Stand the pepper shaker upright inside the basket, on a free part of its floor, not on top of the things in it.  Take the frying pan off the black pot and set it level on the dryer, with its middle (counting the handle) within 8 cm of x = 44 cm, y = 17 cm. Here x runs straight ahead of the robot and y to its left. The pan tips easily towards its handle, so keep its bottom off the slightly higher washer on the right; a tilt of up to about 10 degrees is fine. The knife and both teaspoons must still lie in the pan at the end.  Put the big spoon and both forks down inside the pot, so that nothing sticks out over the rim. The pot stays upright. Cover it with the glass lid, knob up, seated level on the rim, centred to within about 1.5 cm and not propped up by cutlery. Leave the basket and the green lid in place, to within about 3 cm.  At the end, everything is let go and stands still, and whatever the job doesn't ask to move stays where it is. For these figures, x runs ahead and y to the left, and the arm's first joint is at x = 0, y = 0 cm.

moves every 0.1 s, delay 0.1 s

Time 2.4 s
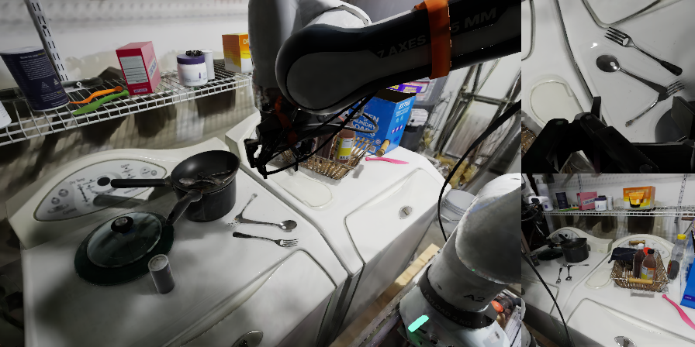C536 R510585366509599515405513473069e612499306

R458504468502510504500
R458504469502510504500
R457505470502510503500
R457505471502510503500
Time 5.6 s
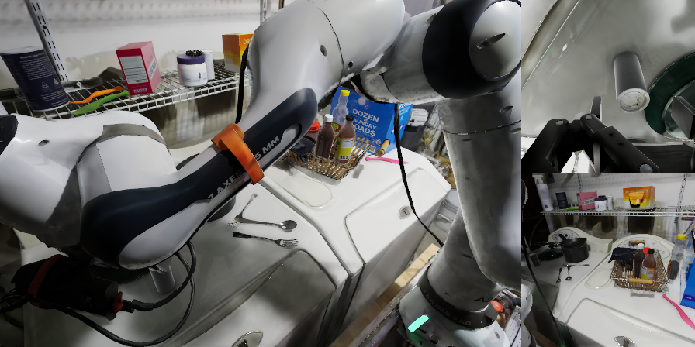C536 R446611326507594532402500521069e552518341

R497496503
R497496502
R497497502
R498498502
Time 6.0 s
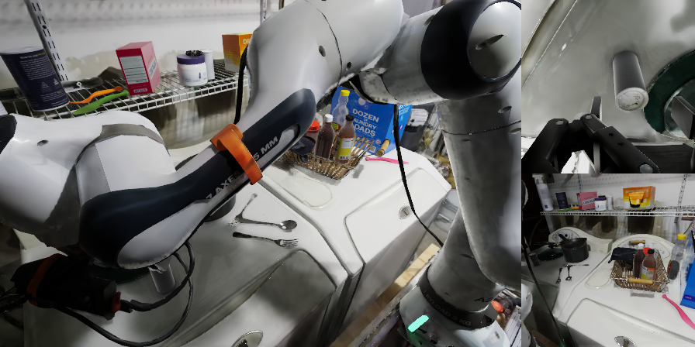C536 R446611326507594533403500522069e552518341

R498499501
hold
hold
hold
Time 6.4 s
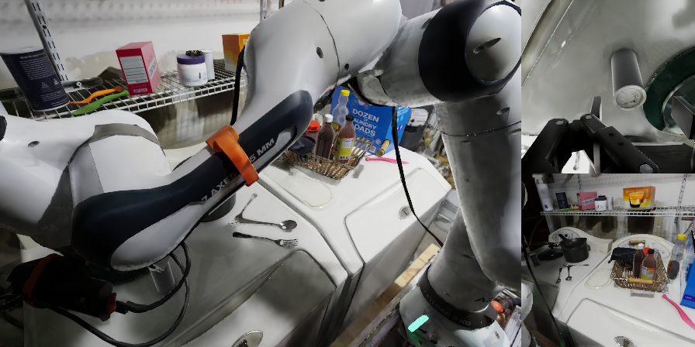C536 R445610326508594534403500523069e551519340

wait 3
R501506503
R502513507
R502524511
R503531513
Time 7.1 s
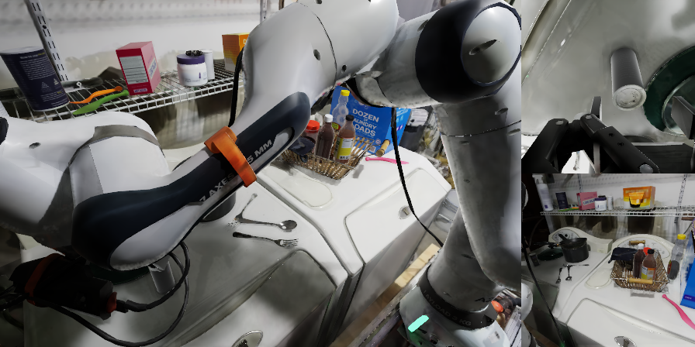C536 R445612327509594534403500524069e550520341

R502528509
R502527508
R503523506
R503520506
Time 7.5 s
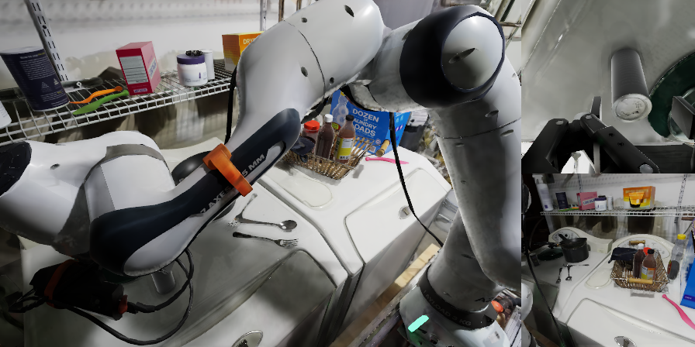C536 R445619331510593535403501524069e549522342

R503518505
R503514504
R503512503
R503511503
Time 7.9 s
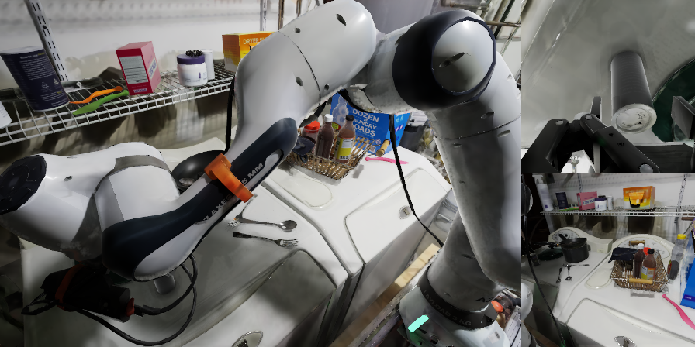C536 R446624332510593535403501524069e548523343

R502512503
R502512504
R503513504
R503510502
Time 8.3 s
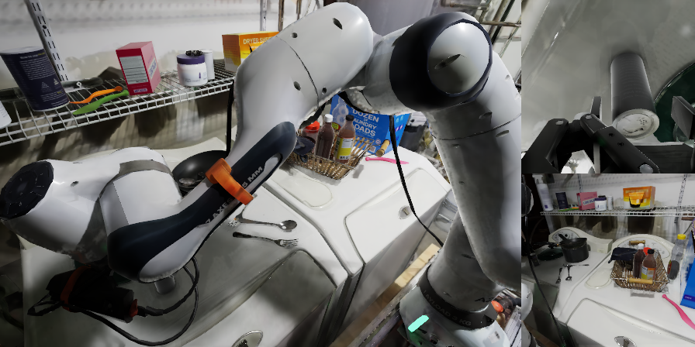C536 R446626333510593535403501524069e548523343

R503508501
R502505500
R502504500
R502503500
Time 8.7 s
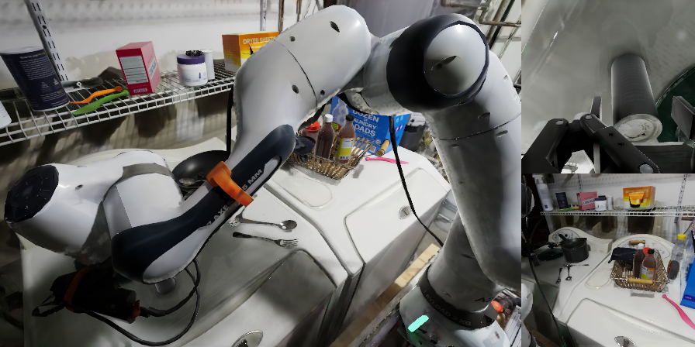C536 R446628334510593535403501524069e547523344

R502503500
R503502501
R503500501
R503497501
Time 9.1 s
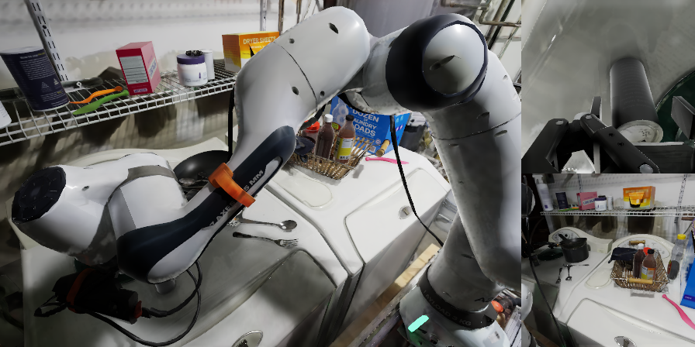C536 R446629334508594534403500524069e548523344

R503495500
R502495499
R501496499
hold
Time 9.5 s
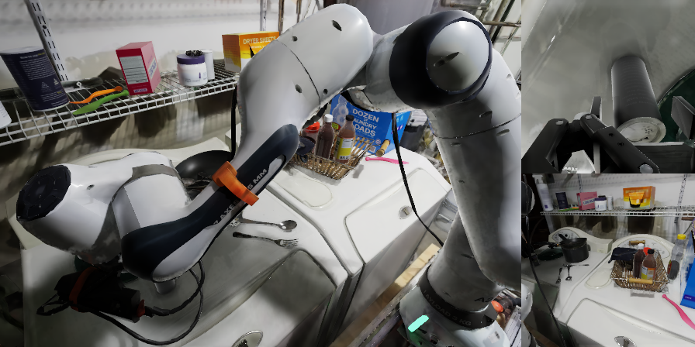C536 R446629334508594534403499523069e548523344

hold
hold
hold
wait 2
R500501499499500499460
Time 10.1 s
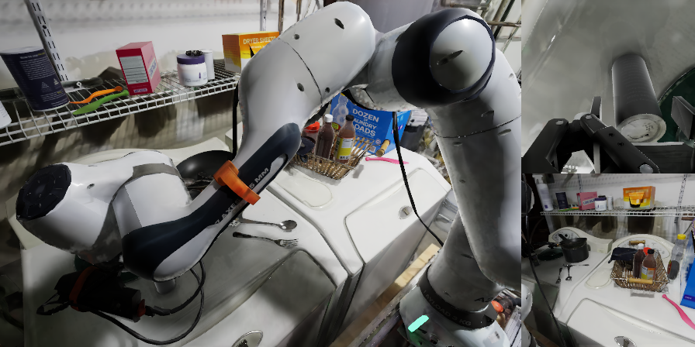C536 R446628334507594534403499523069e549522344

R500501499499500499460
R500501499499500499460
R500501499499500499460
R500501499499500499460
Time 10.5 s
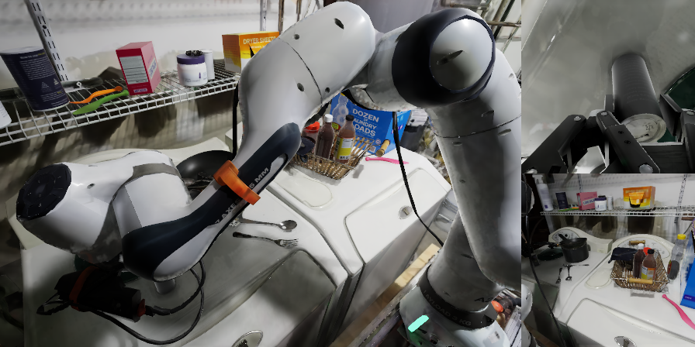C536 R446628334508594534403499523044e549522344

R500501499499500499460
R500501499499500499460
R500501499499500499460
hold
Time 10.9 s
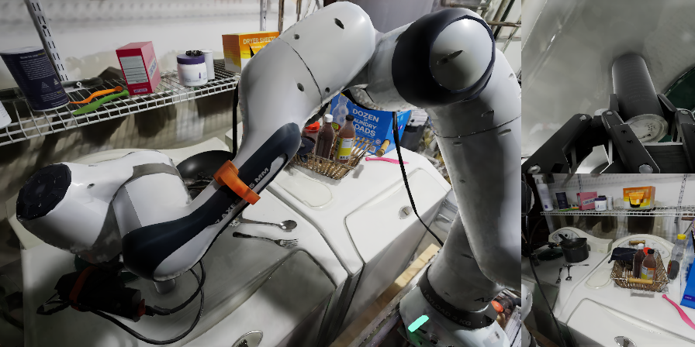C536 R446628334508594534403499523040e549522344

hold
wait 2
R503494496
R507486494
R519480493
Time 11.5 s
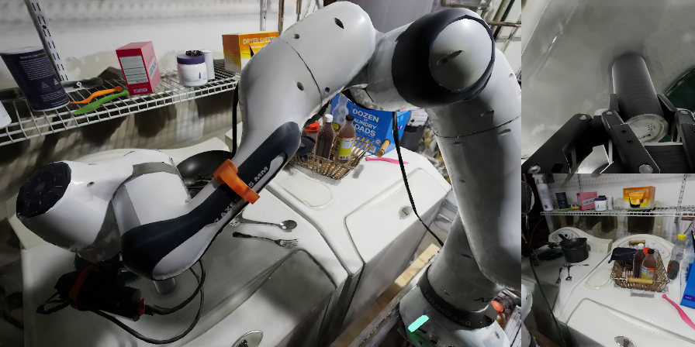C536 R447628333508594533403500524040e549522344

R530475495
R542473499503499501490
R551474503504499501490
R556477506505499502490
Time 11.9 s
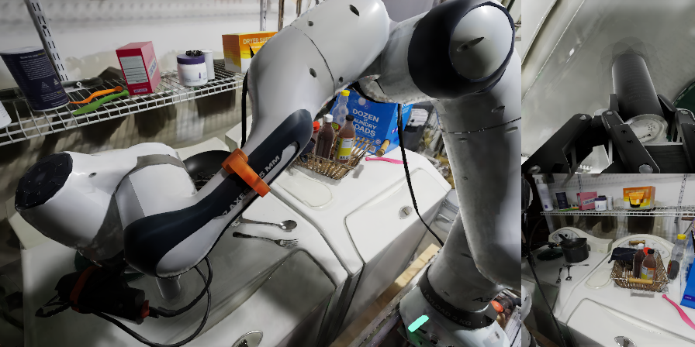C536 R453624329510595530403503524040e553518344

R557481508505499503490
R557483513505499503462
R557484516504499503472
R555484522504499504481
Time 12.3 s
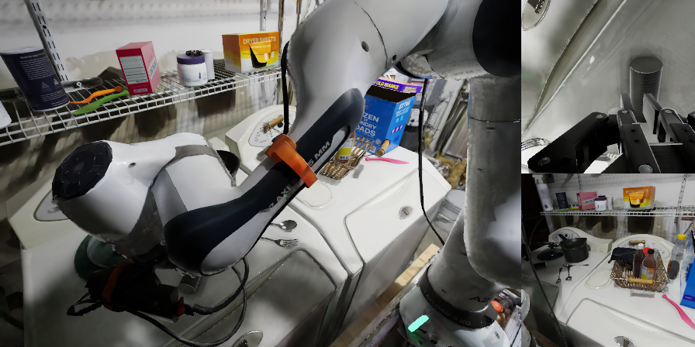C536 R467620328511595530403504524015e564509340

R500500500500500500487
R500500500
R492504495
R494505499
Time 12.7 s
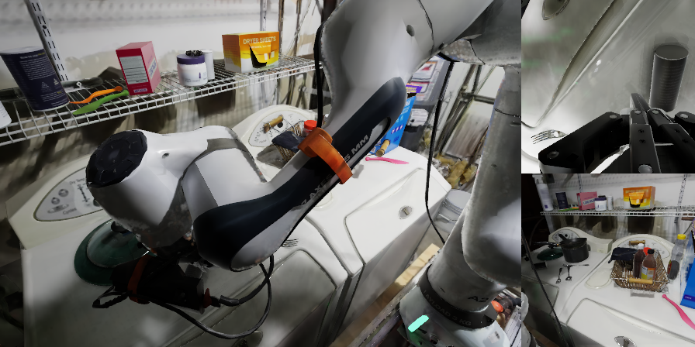C536 R473618329511595530403504523000e572504336

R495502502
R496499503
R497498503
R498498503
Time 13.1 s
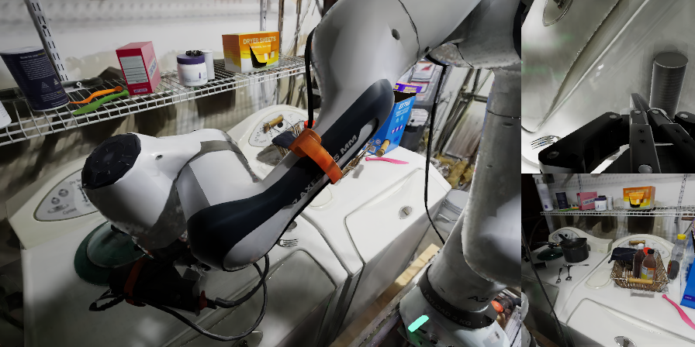C536 R472619329512595528403506523000e570505337

R499499502
hold
hold
R501500502
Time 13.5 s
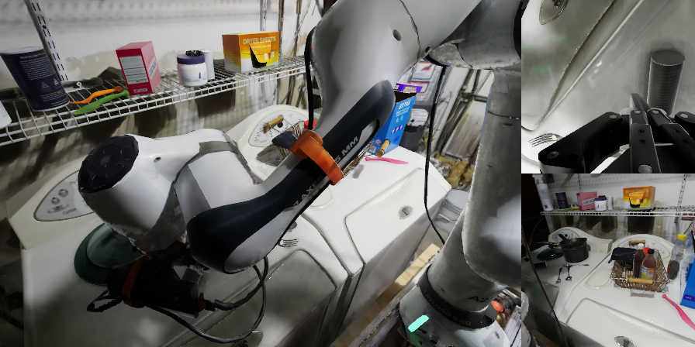C536 R472619329512595530403504524000e570505337

hold
hold
hold
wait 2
R495504502501499500540
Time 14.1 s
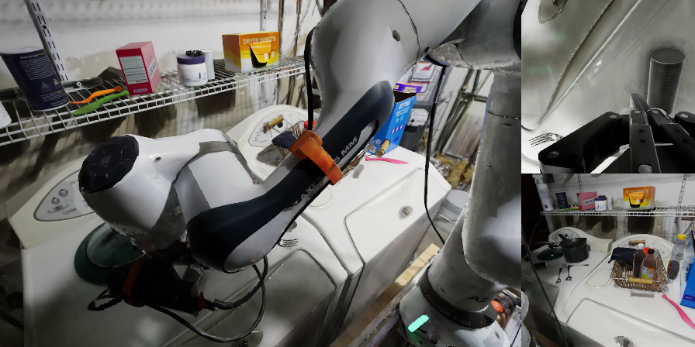C536 R472619329512595530403504524000e570505337

R489507503503497501540
R483512504505496501540
R479516503505496501540
R477519503505497501540
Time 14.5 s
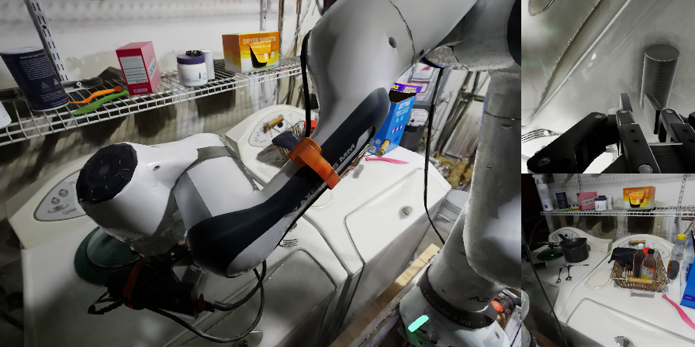C536 R469620331509593535402502521024e568506338

R477520504505497500535
R479522505504498500526
R481523505503498500517
R487523506501499500509
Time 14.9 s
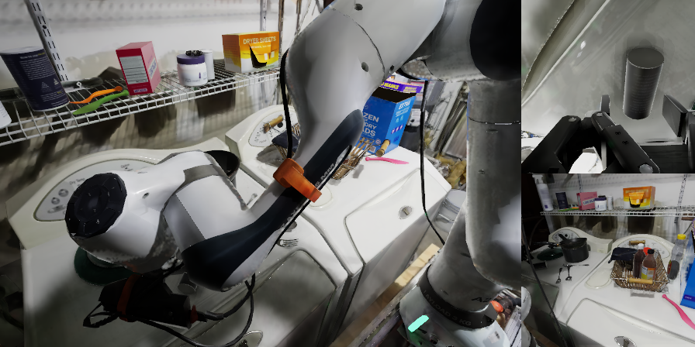C536 R464625333507591541402500517059e562510339

R491524507
R494523507
R495522506
R494517502
